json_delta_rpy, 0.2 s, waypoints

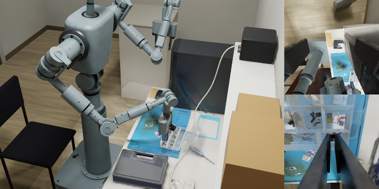R 469 -96 43, 0 0 -100, 0 -100 0, 7. L 267 484 313, -3 -2 -100, 100 -3 -3, 88. Camera 836 -1473 1315, -28 77 -56, 94 34 0

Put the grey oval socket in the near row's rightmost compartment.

{"right": {"position": {"x": 0.2, "y": 0.0, "z": -5.8}, "rotation": {"roll": -0.1, "pitch": 0.2, "yaw": 0.0}, "grip": 0.02}, "left": {"position": {"x": -0.1, "y": 0.3, "z": -0.2}}}
